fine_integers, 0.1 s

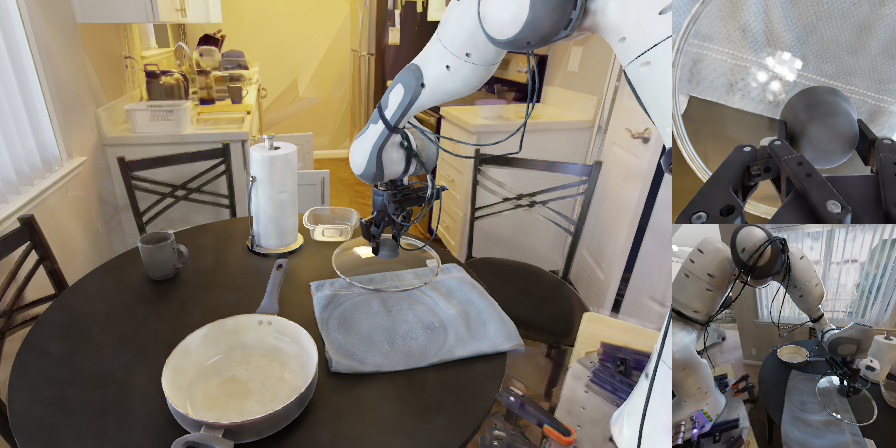R 577 -281 101, 1 -3 -100, 42 91 -2, 56. Camera 135 564 600, 52 -75 -42, -82 -57 -1
57735,-28063,10119,6774,30546,-383,5553

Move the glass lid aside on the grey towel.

58743,-31819,9943,7029,30668,17,1617
